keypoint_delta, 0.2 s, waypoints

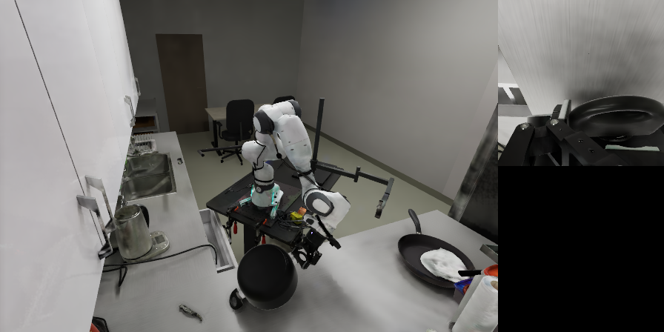R 209 844 766, -54 81 -23, 36 -2 -93, 83. Camera 967, 0 45 89, 100 0 0

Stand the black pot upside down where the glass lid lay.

R513561510515498470484503545
